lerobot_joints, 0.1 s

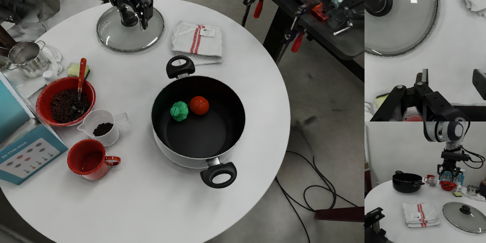R joints -15 41 4 -103 -4 145 -34, 641 -121 158, 1 1 -100, -43 90 1, 63. Camera 827 430 661, -24 -38 -89, -85 53 0
{"j1.pos": -14.9, "j2.pos": 41.5, "j3.pos": 3.9, "j4.pos": -103.0, "j5.pos": -3.8, "j6.pos": 145.3, "j7.pos": -33.8, "grip.pos": 71}

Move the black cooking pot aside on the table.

{"j1.pos": -11.5, "j2.pos": 42.2, "j3.pos": 3.6, "j4.pos": -101.6, "j5.pos": -4.9, "j6.pos": 144.2, "j7.pos": -31.3, "grip.pos": 71}
